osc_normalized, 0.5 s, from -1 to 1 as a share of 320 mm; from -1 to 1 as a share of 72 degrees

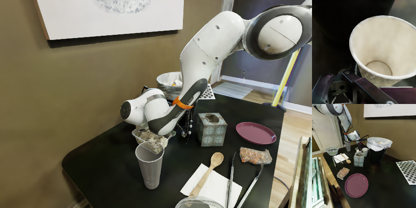R 637 67 66, 0 -79 -61, -100 0 0, 82. Camera 209 603 553, 63 -63 -46, -72 -69 -3

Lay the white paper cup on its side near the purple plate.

[-0.001, -0.004, 0.025, 0.000, 0.000, 0.000, -0.86]
